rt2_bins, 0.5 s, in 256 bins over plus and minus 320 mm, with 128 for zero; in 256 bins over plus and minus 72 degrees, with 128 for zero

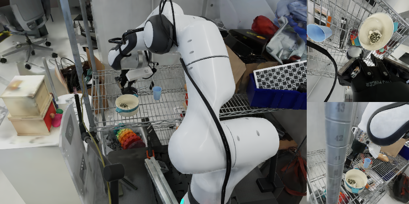R 702 240 89, 11 18 -98, -51 86 10, 39. Camera -336 197 858, 76 -8 -64, -10 -99 0

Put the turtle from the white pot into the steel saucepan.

0 110 133 127 130 118 192 61
